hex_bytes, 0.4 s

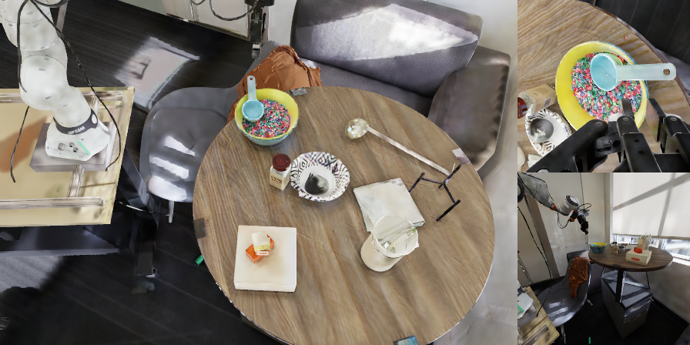R -6 653 760, -6 88 -47, 9 47 88, 20. Camera 840, 0 86 51, 100 0 0

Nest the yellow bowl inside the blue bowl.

8008008008017F87FFC4C
